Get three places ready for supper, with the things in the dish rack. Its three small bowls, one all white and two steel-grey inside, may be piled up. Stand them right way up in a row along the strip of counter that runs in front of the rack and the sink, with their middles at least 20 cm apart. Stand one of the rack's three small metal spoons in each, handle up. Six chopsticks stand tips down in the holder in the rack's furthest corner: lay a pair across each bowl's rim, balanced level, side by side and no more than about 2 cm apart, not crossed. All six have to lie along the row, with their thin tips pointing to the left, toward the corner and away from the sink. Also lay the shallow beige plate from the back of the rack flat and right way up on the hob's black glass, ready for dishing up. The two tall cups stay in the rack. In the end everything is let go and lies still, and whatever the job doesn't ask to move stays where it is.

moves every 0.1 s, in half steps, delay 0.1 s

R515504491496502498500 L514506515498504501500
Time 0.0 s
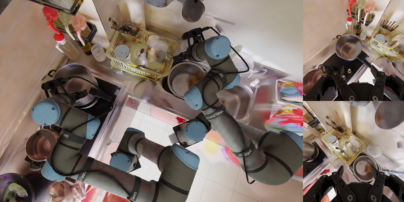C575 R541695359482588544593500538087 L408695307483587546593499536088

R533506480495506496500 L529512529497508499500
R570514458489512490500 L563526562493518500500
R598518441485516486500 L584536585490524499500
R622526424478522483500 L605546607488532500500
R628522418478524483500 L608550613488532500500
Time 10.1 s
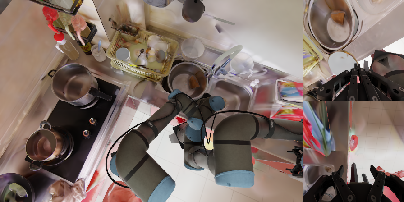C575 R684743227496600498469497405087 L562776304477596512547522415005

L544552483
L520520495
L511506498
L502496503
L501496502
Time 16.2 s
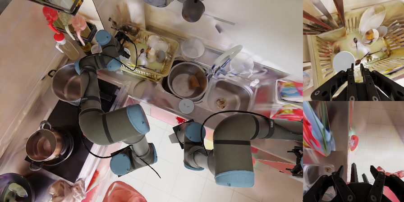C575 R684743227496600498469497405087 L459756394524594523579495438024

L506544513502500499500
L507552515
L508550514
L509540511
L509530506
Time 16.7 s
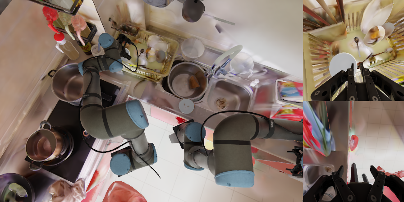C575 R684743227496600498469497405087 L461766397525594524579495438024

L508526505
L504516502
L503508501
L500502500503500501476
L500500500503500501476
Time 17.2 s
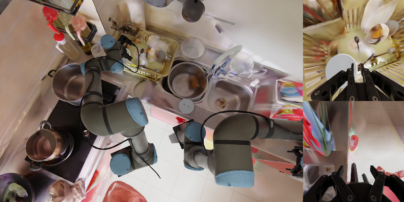C575 R684743227496600498469497405087 L462769398525594524579495438024

L500500500500500500476
L500496500500500500492
L501498502500500500494
L500500500501500502494
L500498500500500500494
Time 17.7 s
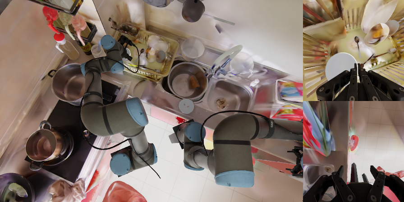C575 R684743227496600498469497405087 L462769398524594525579496438006

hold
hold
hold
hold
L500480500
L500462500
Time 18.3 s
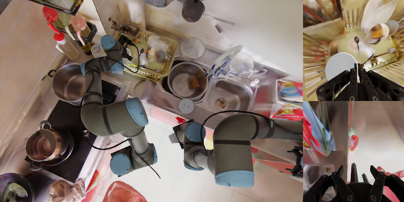C575 R684743227496600498469497405087 L462769398525594524579495438006

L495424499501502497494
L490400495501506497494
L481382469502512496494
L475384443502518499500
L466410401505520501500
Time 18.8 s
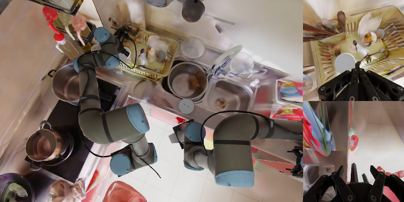C575 R684743227496600498469497405087 L459747393528593523574495433000

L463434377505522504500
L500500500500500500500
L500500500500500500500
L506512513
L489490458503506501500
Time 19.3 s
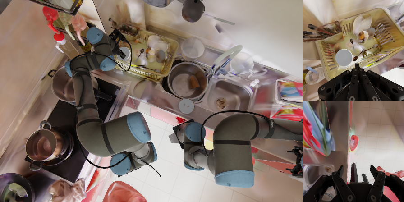C575 R684743227496600498469497405087 L455740382528593523570497428000

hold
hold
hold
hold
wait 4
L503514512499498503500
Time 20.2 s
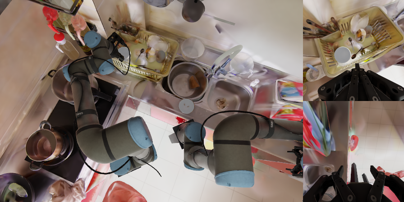C575 R684743227496600498469497405087 L455740382529593524570497428000

L506528525500496504500
L513560548500492507528
L517578562500490507528
L517576555500492507527
L511552542500494504515
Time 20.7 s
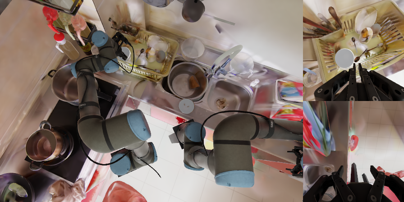C575 R684743227496600498469497405087 L457751391523594525573500432020

L505524520
L502512508
hold
hold
L505518504497500499500
L510536508496502498500
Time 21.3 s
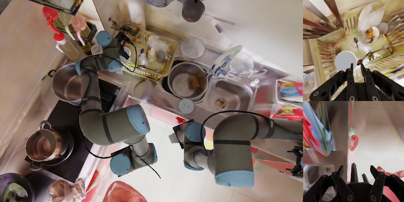C575 R684743227496600498469497405087 L458757395522594525574501433028

L513550513
L513548513496502498500
L512542512
L510536508
L506520506
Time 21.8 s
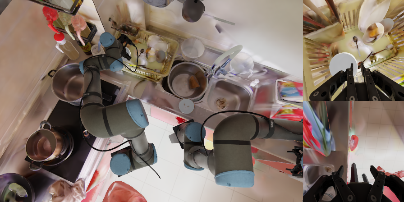C575 R684743227496600498469497405087 L461767398523595523574498432028

L503510501
L502502499500500500472
L502500499500500500472
L502500499500500500472
L502500499500500500488
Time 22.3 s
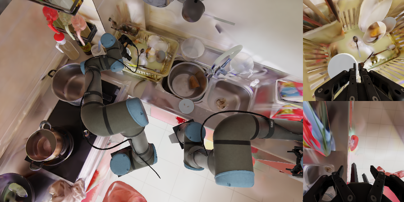C575 R684743227496600498469497405087 L461768398523595523574498432005

L500500500500500500495
L500500500500500500495
L500498500500500500495
hold
L500480500
L501460502
L496422498
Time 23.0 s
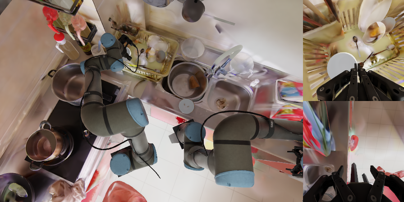C575 R684743227496600498469497405087 L461765398524595522574498432005

L491400494498500501495
L480384467498502504495
L475384443497502507495
L466410401500504512495
L462436378501506513495
